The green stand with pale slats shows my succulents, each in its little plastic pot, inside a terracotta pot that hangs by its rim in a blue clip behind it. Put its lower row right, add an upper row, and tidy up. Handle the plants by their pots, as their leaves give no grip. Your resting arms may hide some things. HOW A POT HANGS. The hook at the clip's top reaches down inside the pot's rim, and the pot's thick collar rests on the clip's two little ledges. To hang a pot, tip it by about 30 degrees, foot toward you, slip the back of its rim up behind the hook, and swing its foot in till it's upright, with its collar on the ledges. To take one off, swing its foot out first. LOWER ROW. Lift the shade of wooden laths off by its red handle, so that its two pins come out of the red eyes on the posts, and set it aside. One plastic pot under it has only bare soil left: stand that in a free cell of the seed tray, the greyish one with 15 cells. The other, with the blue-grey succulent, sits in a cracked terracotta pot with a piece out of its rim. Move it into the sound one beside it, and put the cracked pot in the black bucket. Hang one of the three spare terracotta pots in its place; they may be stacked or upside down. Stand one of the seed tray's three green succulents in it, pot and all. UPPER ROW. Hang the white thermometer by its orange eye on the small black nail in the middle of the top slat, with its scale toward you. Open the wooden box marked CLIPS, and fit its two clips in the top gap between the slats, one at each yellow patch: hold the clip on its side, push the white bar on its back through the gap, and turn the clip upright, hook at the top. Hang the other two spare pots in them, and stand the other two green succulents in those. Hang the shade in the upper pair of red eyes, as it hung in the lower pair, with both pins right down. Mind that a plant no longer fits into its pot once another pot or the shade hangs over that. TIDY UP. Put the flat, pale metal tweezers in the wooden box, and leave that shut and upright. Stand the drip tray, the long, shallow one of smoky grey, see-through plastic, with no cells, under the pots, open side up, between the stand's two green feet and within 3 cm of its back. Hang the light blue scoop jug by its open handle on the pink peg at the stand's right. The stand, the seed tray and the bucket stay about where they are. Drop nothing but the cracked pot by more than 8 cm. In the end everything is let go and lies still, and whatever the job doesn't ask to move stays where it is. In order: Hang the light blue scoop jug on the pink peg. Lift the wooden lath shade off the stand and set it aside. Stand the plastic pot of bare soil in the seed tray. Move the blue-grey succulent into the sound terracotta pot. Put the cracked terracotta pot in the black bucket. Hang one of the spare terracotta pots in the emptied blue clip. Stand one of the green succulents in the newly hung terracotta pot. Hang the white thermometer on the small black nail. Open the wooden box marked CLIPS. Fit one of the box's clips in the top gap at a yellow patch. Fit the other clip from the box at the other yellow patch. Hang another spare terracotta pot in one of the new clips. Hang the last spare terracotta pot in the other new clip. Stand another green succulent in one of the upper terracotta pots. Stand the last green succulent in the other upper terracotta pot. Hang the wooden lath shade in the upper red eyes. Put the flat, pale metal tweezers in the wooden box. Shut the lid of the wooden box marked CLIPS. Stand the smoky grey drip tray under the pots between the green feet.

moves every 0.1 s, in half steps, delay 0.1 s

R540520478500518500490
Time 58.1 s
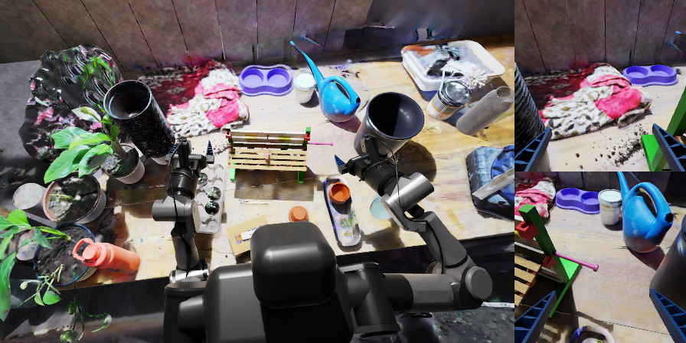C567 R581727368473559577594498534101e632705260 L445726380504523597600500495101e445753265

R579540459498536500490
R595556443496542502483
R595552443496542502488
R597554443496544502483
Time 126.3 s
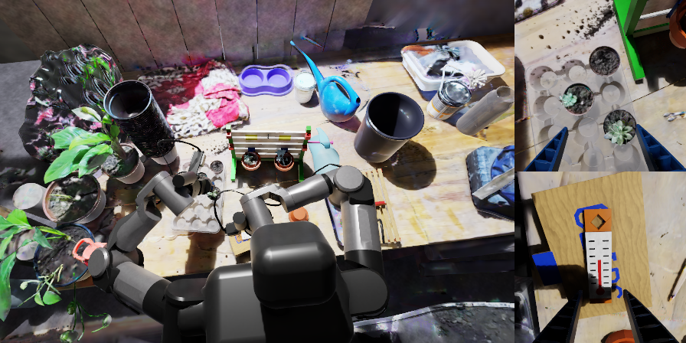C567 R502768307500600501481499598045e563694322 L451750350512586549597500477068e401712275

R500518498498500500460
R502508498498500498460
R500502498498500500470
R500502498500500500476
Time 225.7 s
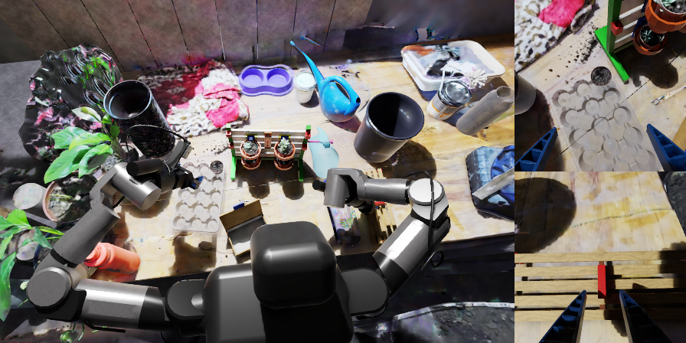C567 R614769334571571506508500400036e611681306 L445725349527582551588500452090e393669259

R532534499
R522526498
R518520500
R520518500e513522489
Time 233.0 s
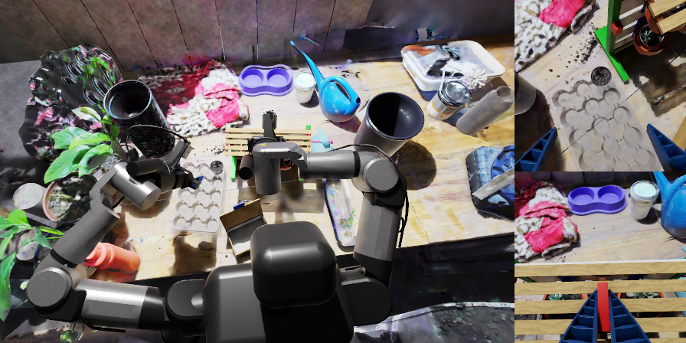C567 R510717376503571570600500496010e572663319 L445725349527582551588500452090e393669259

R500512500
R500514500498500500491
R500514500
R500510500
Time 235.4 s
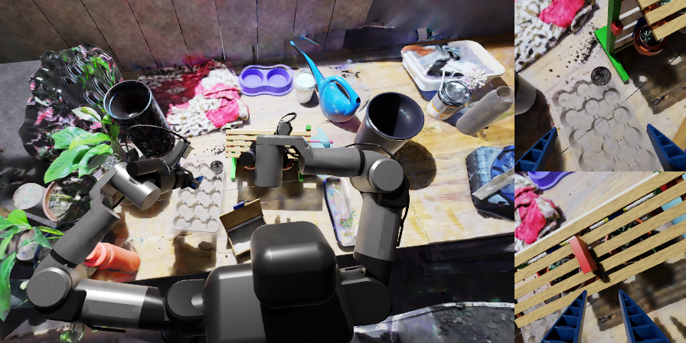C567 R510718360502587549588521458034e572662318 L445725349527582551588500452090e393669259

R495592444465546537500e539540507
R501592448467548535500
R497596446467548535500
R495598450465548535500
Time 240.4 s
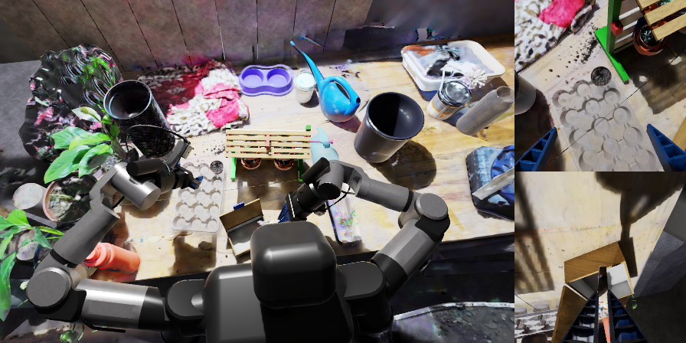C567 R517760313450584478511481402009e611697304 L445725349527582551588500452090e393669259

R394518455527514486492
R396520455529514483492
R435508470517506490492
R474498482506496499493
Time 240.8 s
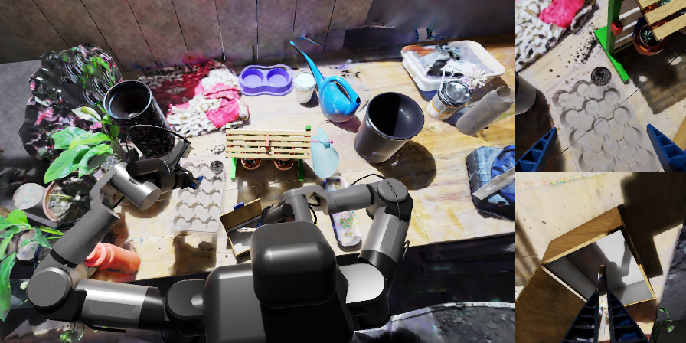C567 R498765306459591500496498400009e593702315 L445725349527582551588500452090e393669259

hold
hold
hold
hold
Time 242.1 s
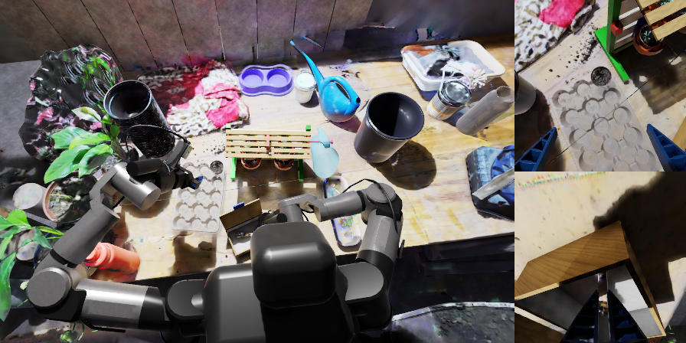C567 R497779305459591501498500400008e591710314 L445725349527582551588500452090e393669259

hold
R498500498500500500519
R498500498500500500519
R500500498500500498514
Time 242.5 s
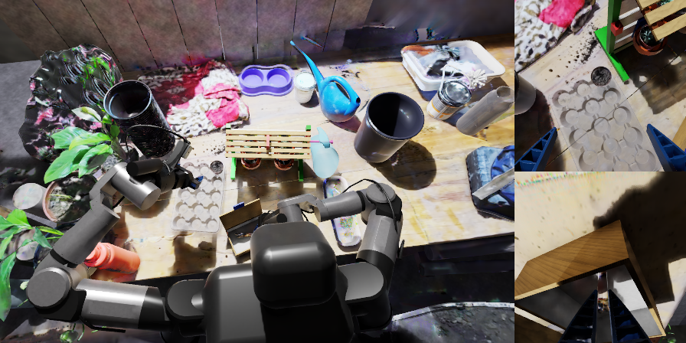C567 R496779305459591501498500400018e590710314 L445725349527582551588500452090e393669259

hold
hold
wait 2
R512472501
R524444500
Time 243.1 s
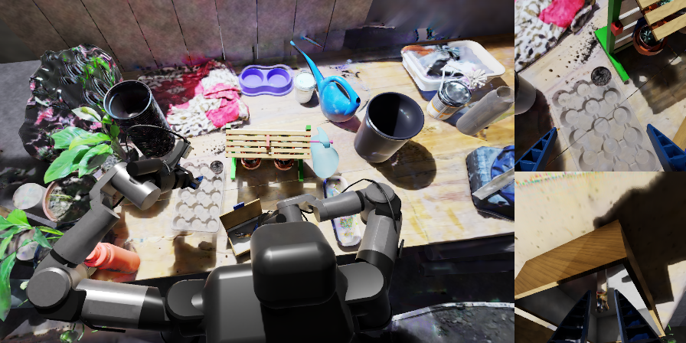C567 R496779305460592501498500400025e590710314 L445725349527582551588500452090e393669259

R527426510502498504500
R525422510502498504500
R506408526501490514500
R489396537502480524500
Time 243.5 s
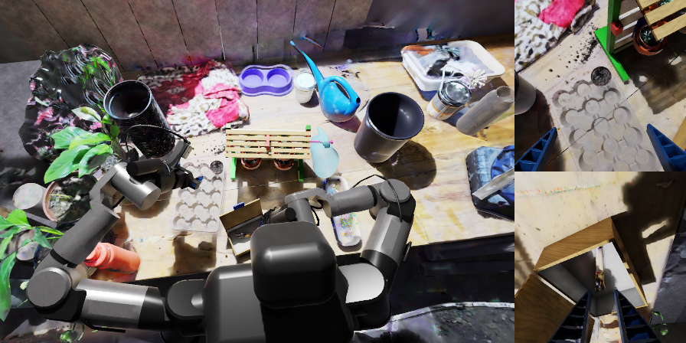C567 R501766304459591499499498400025e596702314 L445725349527582551588500452090e393669259

R483392552503480530500
R480392550501480530500
R475406560499474536500
R470418569498468544500
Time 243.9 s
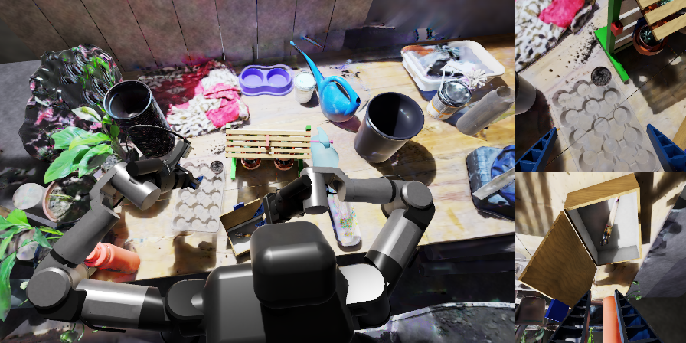C567 R498743312441580488520500402025e603695312 L445725349527582551588500452090e393669259

R469454579495466551505
R465480577493462553505e447590509
R478500548493478531500e457564508
R490500519493496513500
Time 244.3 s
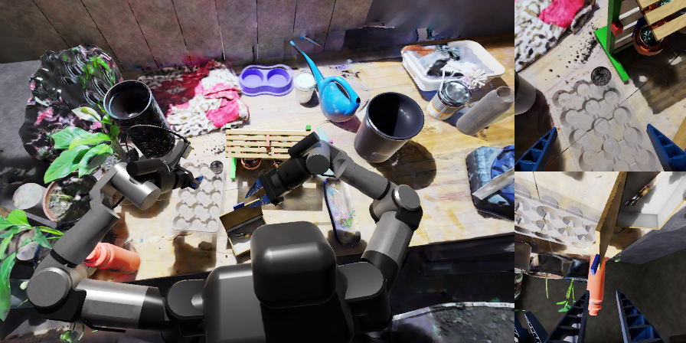C567 R492735326425558469544509410030e599704312 L445725349527582551588500452090e393669259

hold
hold
hold
hold
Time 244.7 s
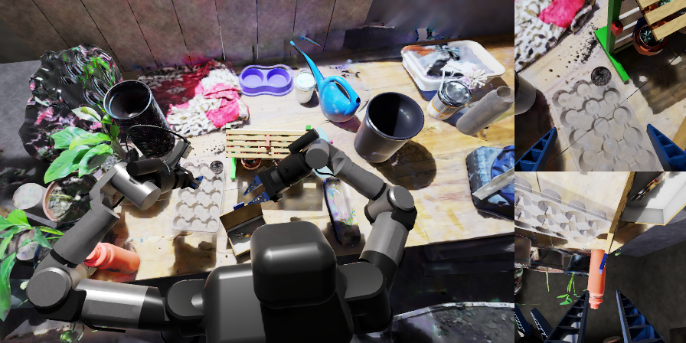C567 R491734327423555468544509411030e597707312 L445725349527582551588500452090e393669259

R491518495
R481536492
R477548488
R479548488502500498500
R490536475510494503500
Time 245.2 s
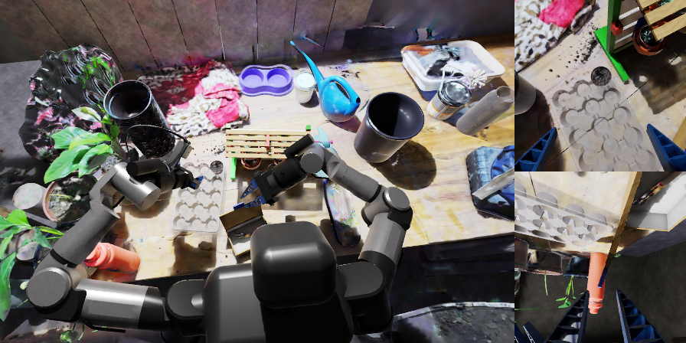C567 R488741325423555468544509411030e596710311 L445725349527582551588500452090e393669259

R500522460519488510500
R517512442530480517500
R528508433538476521500
R532516431542474522500e547536446
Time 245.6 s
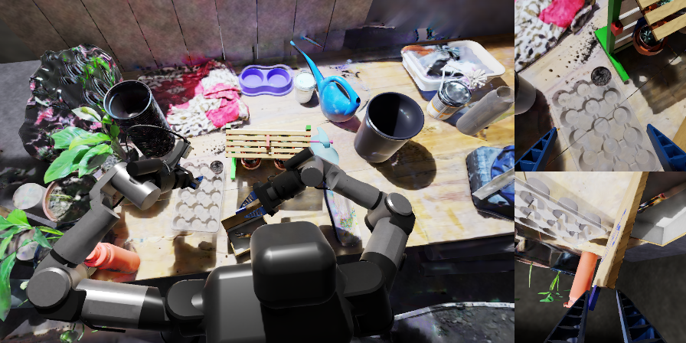C567 R488745316422553468552529420030e599715307 L445725349527582551588500452090e393669259

R530524433542474522500e543540440
R526532437540474522500
R525538442542474522500
R523546448542476522500
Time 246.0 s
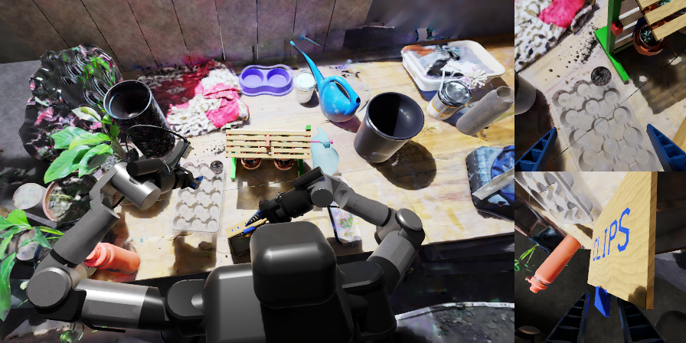C567 R493750303419550469558561446030e608721296 L445725349527582551588500452090e393669259

R522550454542478520500
R519556462542478520500
R515558467544476520500
R512562473542478520500
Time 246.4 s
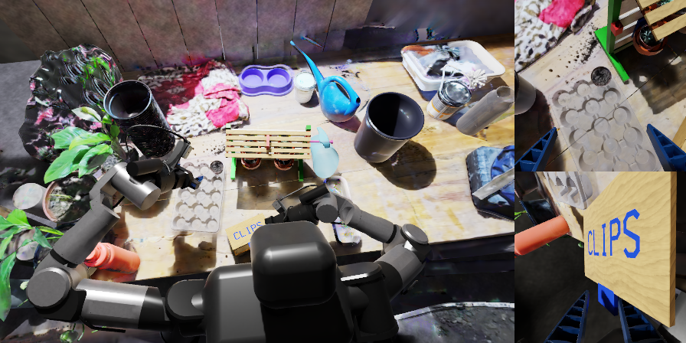C567 R497758295417547469554581477030e612726286 L445725349527582551588500452090e393669259

R508562477542478520500
R515550491530486515500
R524534500519492510500e503514466
R541506512508496503500
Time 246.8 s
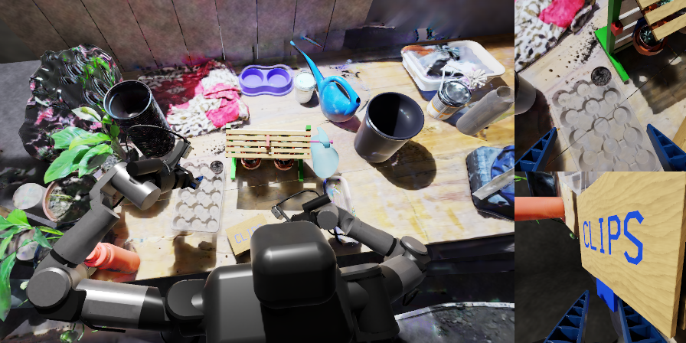C567 R499769291416544470543590510030e613732278 L445725349527582551588500452090e393669259

R554480519
R538484519
R515498507
hold
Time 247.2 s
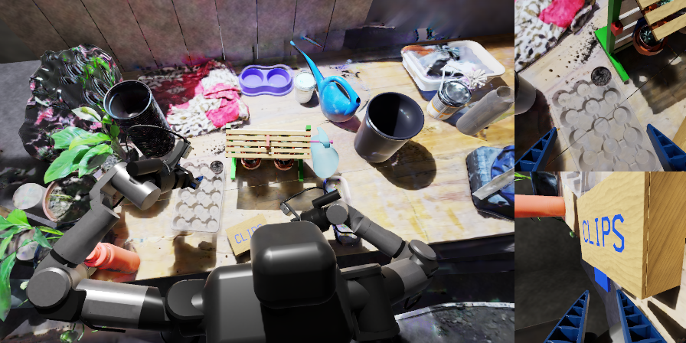C567 R507768294415544470542590514030e617728275 L445725349527582551588500452090e393669259

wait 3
R537508513507506469500
R571516526515510440500
R595504546521506440500
R603498555518504450500
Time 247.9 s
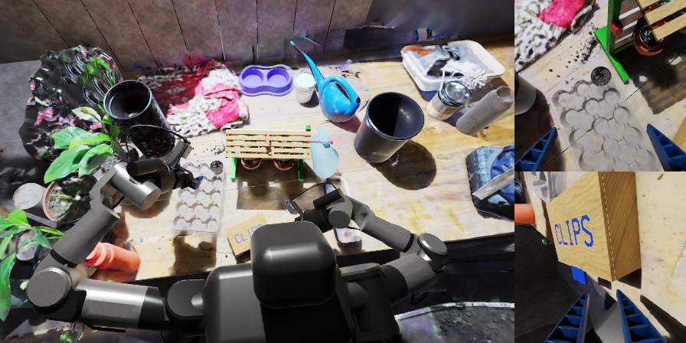C567 R514771296425562476561578514030e621721278 L445725349527582551588500452090e393669259

R608498566514506455500
R608498566514506455500
R609496568514508455506
R609496568514508455506
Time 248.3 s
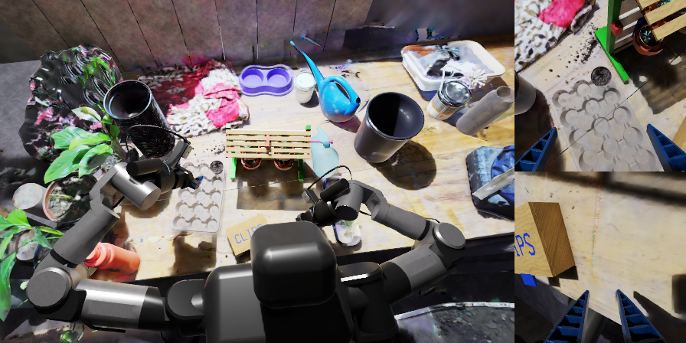C567 R539771308454588486586548518031e625705284 L445725349527582551588500452090e393669259

R611496568514508455506
R608496566512508457500
R608496564512508457500
R608496564512508455500
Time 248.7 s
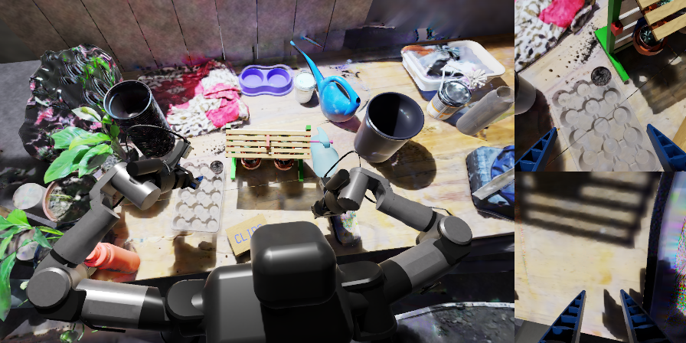C567 R562771321485599495597516516037e625698288 L445725349527582551588500452090e393669259

R562496539508504473500e491500515
R513498515501502494500
R496500502
hold
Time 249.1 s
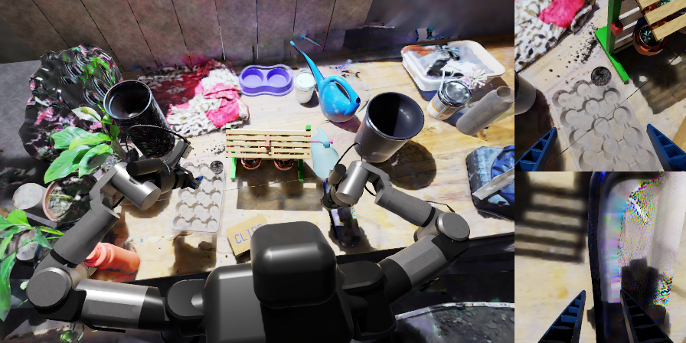C567 R573770328500600500599500513037e624697290 L445725349527582551588500452090e393669259

hold
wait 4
R498522498504498504500
R498546498509494507500
R503546494504496504500
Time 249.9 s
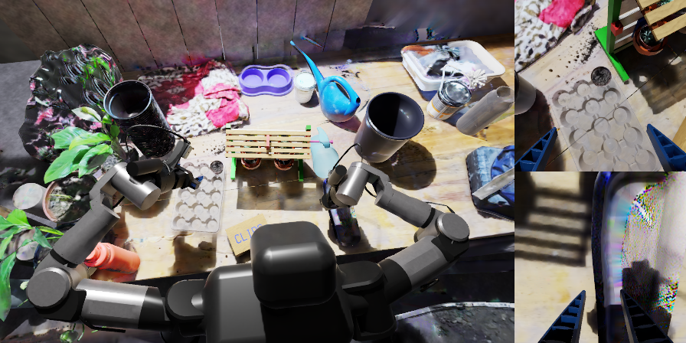C567 R572772328498600501599501514037e624698290 L445725349527582551588500452090e393669259

R505534491
R500528498
R500528500
R500518500500500502462
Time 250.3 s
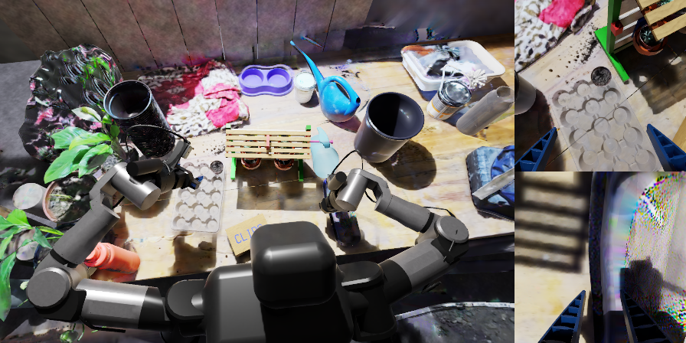C567 R572780328497600503599503516037e625700287 L445725349527582551588500452090e393669259

R500508498500500502462
R502502500500500500476
R502500502500500498495
hold
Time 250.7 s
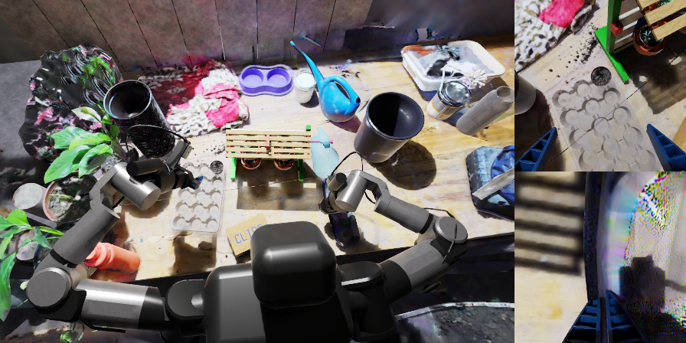C567 R572781327496600503599504516006e625701287 L445725349527582551588500452090e393669259

hold
hold
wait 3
R492486479500496500496
R482472455500492500496
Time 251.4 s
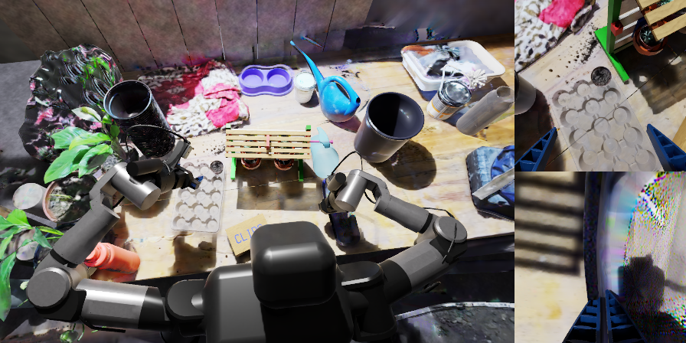C567 R572781328497600503599503516006e625701287 L445725349527582551588500452090e393669259

R450474438497466494496
R424484439497444490496
R397488471503428490496
R396486503509424487496
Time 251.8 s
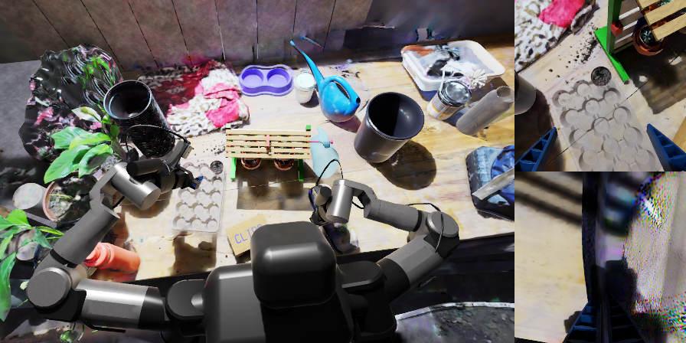C567 R561778316501600501591499542005e619704293 L445725349527582551588500452090e393669259

R390486528513424487496e387508601
R391488538513426487496e384484593
R396488548515432489496
R394492548513438491496
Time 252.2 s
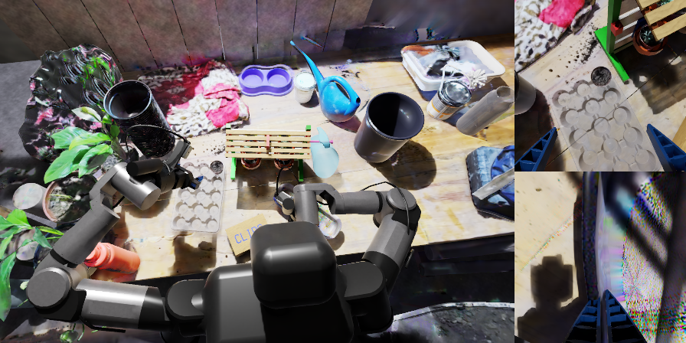C567 R543776320507599509561489578005e601708310 L445725349527582551588500452090e393669259

R396496548510444495496e404468547
R396498548508450497496e411460538
R398496551510452497496
R396498548508452497496
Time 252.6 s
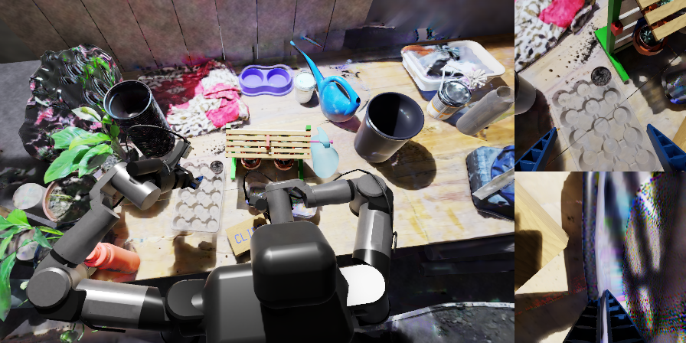C567 R519776330504598519519480596005e580703319 L445725349527582551588500452090e393669259

R438496528506472497496
R481496510504494500496
hold
hold
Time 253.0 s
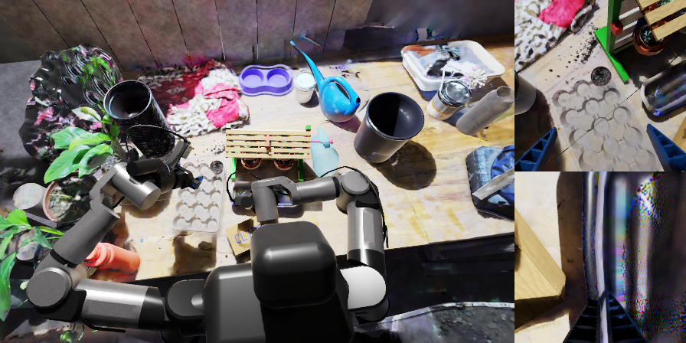C567 R508776335502597523503477597005e571702321 L445725349527582551588500452090e393669259

hold
R502506520502498504496
R504514540505496506496
R509516551503498506496
R509514551502500504496
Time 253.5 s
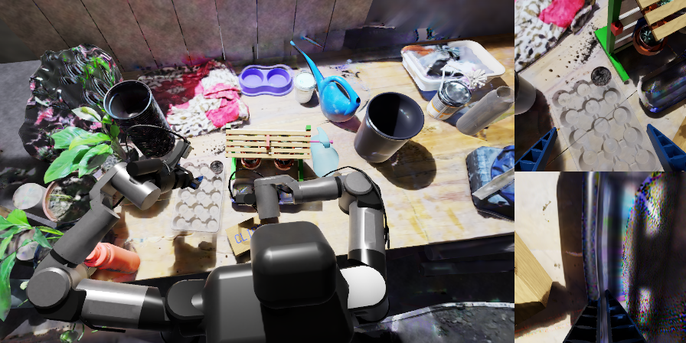C567 R508778340498597525501475597005e572703321 L445725349527582551588500452090e393669259

R507510554
R505506552
R502508542
R499510534
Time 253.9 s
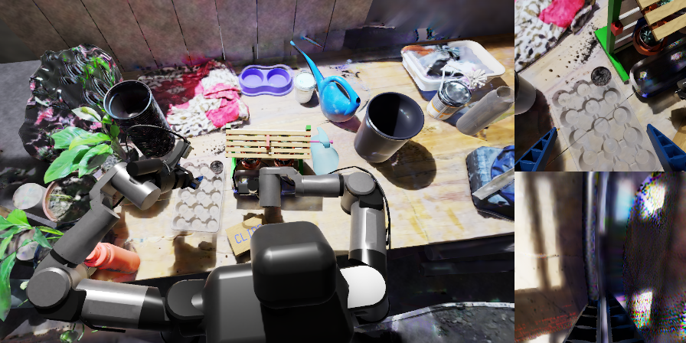C567 R510780349497597526501474597005e574703320 L445725349527582551588500452090e393669259

R497506516500500502516
R498502504498500502516
R498500498498500500512
hold
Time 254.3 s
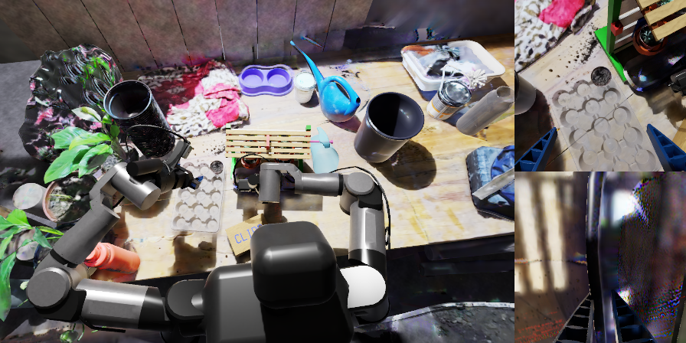C567 R509781353497597526502474597018e573703320 L445725349527582551588500452090e393669259

hold
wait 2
R501498514510500501500
R501498528520500500500
R505500532524500498500
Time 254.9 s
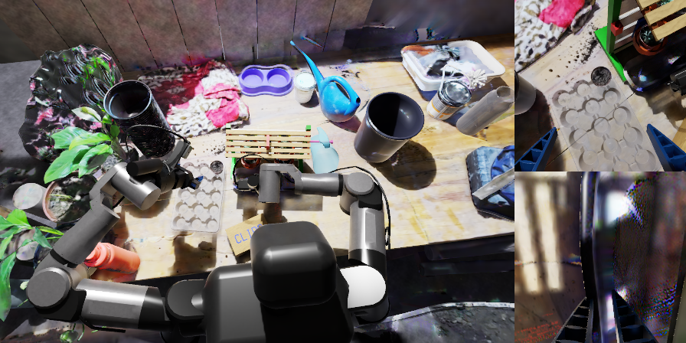C567 R509780355496595530502470595019e573703320 L445725349527582551588500452090e393669259

R505500530522500498500
R503500530522498498500
R503502530522498498500
R503504528522500498500
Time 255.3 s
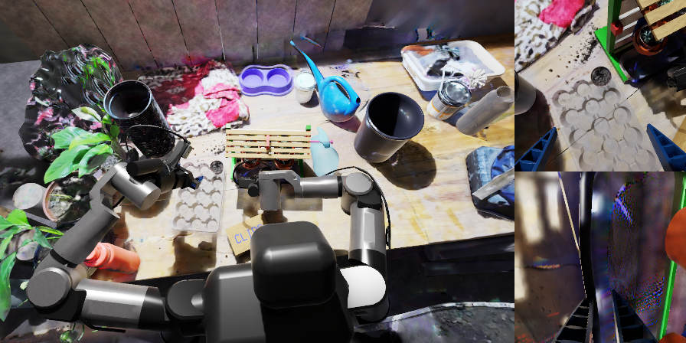C567 R510779362498589546502454589019e573704320 L445725349527582551588500452090e393669259

R501502528522500500500
R499502514512498499500
R500506502
R500504498
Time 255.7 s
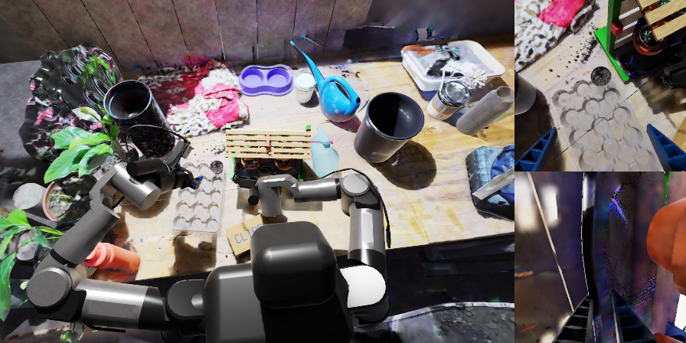C567 R510779367498583556502444583019e573705320 L445725349527582551588500452090e393669259

hold
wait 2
R502478482
R503454468
R501438466
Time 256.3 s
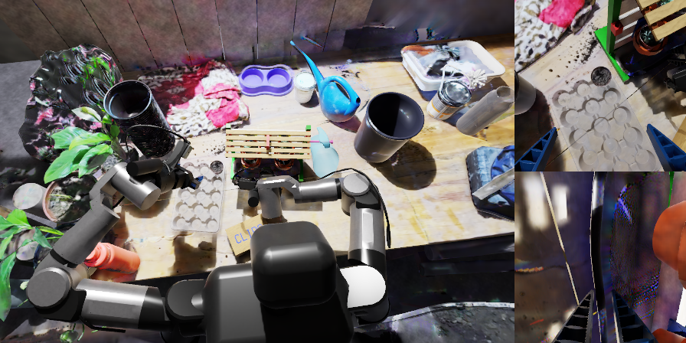C567 R510777364498583555501445583019e573704320 L445725349527582551588500452090e393669259

R501436466
R500446458502500502506
R497454450502500502506
R497468440500500500540
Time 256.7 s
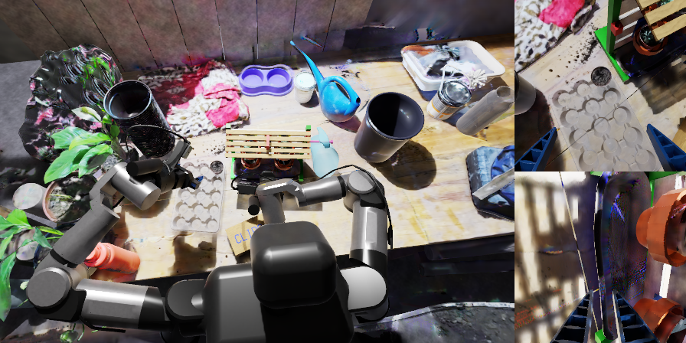C567 R510767357498583556501444583021e575700321 L445725349527582551588500452090e393669259

R496476436502500500540
R494488460500498500540e486478505
R495496486500498500534e494478505
R501494506502500500521
